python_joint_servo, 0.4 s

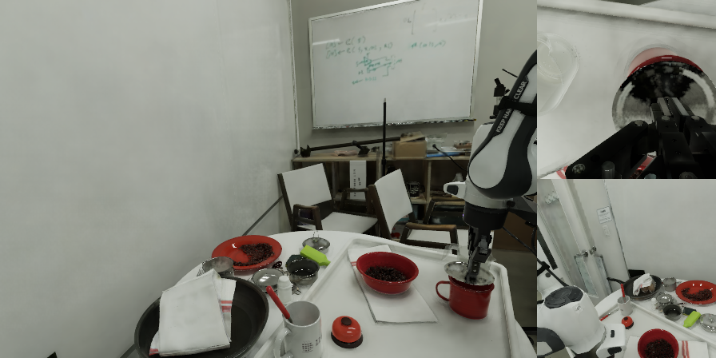R joints -17 11 -8 -156 20 170 -50, 360 -187 117, 7 1 -100, -13 99 0, 3. Camera 388 575 527, 57 -79 -24, -82 -57 -8
arm.servo_j([-0.294, 0.194, -0.139, -2.723, 0.341, 2.961, -0.877])
arm.gripper.move(0.003)

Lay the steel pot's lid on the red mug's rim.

arm.servo_j([-0.353, 0.224, -0.068, -2.732, 0.415, 3.001, -0.955])
arm.gripper.move(0.000)
